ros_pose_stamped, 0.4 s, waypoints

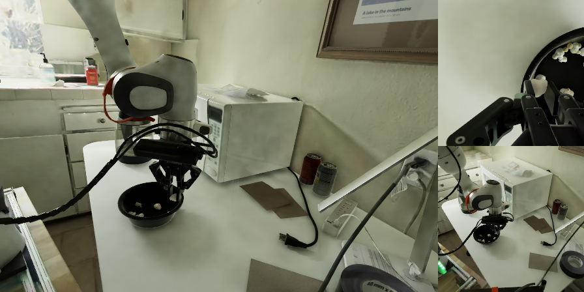R 366 -129 94, -1 0 -100, -55 84 1, 19. Camera 46 -537 444, 71 60 -36, 67 -74 9
pose: {position: {x: 0.3659, y: -0.1286, z: 0.0942}, orientation: {x: 0.287, y: -0.958, z: -0.003, w: 0.003}}
gripper: {position: 0.0194}

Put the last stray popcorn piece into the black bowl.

pose: {position: {x: 0.3433, y: -0.0717, z: 0.0777}, orientation: {x: 0.276, y: -0.961, z: 0.002, w: 0.001}}
gripper: {position: 0.0193}
